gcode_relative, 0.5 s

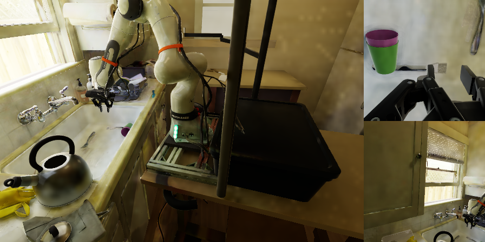R 574 -125 35, 11 -4 -99, 93 35 9, 38. Camera -247 763 600, 27 -82 -51, -95 -31 0

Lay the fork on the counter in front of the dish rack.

G91 G1 X60.2 Y44.0 Z-88.1 A-2.4 B-2.7 C-0.4 S43.1
